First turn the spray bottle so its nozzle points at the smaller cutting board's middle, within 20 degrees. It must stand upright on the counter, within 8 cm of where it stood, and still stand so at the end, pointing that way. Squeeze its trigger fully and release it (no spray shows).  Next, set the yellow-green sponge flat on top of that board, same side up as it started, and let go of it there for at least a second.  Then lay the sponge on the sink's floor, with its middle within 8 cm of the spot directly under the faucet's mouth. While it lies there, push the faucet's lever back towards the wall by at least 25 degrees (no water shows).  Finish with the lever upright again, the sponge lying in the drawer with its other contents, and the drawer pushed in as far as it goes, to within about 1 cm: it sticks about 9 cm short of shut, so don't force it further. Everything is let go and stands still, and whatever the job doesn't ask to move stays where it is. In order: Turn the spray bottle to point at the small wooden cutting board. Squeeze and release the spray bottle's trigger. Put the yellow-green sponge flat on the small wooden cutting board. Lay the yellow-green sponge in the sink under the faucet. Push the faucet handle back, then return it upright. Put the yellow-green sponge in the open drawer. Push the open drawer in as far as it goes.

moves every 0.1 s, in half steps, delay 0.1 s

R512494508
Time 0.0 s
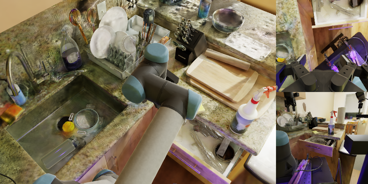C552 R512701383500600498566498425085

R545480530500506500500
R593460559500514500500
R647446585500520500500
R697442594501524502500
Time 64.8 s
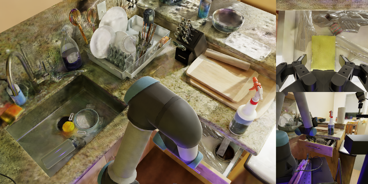C552 R559795411522594526575501434081

R495466494
R495466494
R495466494
R495466494
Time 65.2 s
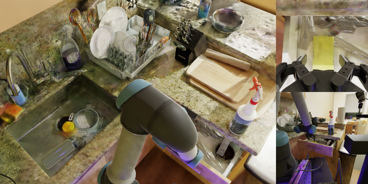C552 R558789410522594526575501434081

R496478495
R499490498
hold
hold
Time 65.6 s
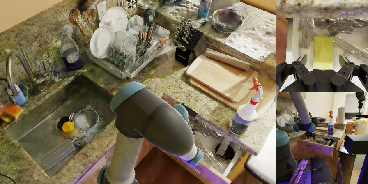C552 R558786409522594526575501434081

R488490486
R458472449
R421454405
R396454379
R398470385
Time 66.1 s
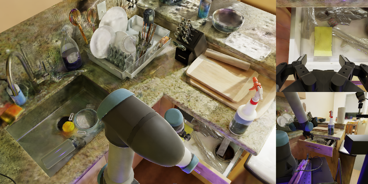C552 R549781398522594526575501434081

R425486416
R466496461
R491498489
hold
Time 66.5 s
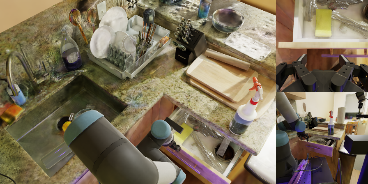C552 R537778385522594526575500434081

hold
hold
hold
R503512503
R504522505
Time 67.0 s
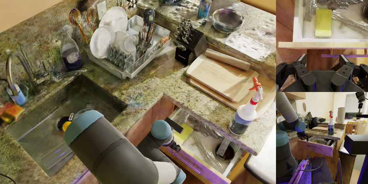C552 R537778385522594526575501434081

R505532506
R504530505
R505532506
R502532506
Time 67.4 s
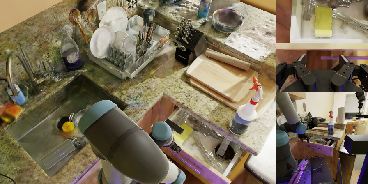C552 R538783386522594526575501434081

R502532506
R502532506
R505528506
R507526508
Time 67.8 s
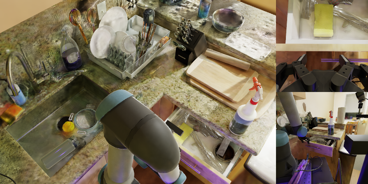C552 R539788387522594526575501434081

R508514509
R508506509
R509500511
R510500512
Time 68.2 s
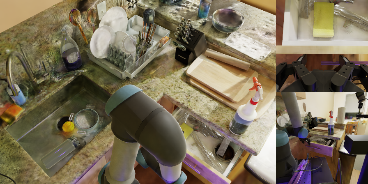C552 R540791388522594526575501434081

R512500516
R513498518
R517500523
R521500524
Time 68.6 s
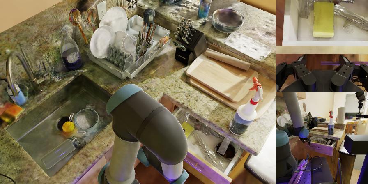C552 R542791390522594526575501434081

R524500527
R522498526
R522498526
R522498526
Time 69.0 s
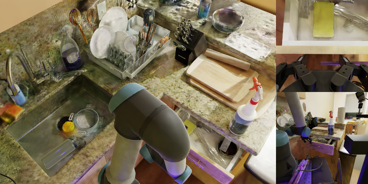C552 R545791394522594526575501434081

R524500527
R522500529
R522500529
R521498527
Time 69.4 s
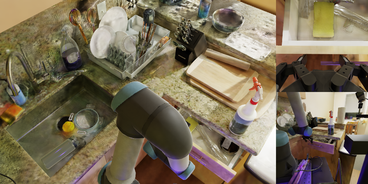C552 R549791399522594526575501434081

R522498526
R522498526
R522500526
R521500527
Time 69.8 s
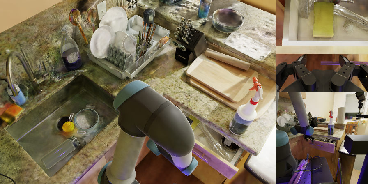C552 R552791403522594526575501434081

R521500527
R521500527
R522500526
R522500526
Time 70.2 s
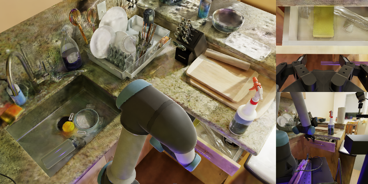C552 R556791407522594526575501434081

R522500526
R521500527
R517500523
R513500518
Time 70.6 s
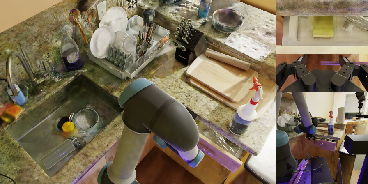C552 R560791411522594526575501434081

R510500512
R509500511
R507500508
R504500507
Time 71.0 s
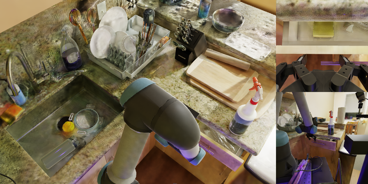C552 R561791413522594526575501434081

R502498506
R503498503
R496496495
R490492488
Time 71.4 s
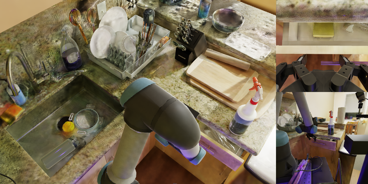C552 R561791413522594526575501434081

R485484486
R488478486
R491476489
R491474489
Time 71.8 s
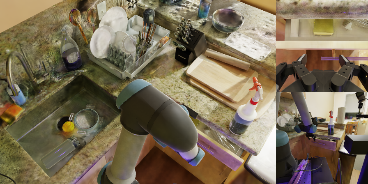C552 R559788411522594526575501434081

R491474492
R491474489
R491476489
R491474489
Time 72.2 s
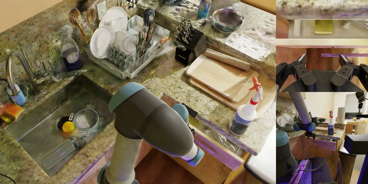C552 R558784409522594526575501434081

R489474491
R489474491
R493484492
R497492497
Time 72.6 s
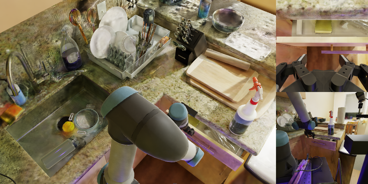C552 R556780407522594526575501434081

hold
hold
hold
hold
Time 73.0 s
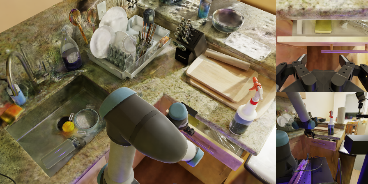C552 R556779407522594526575501434081

hold
hold
hold
hold
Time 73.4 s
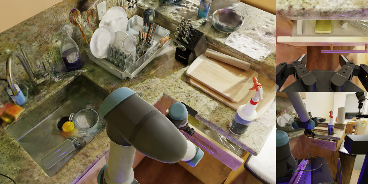C552 R556779407522594526575501434081

hold
hold
hold
hold
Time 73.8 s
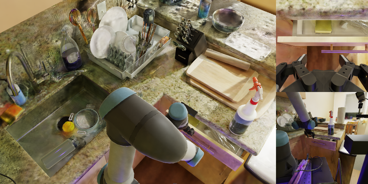C552 R556779407522594526575501434081

done
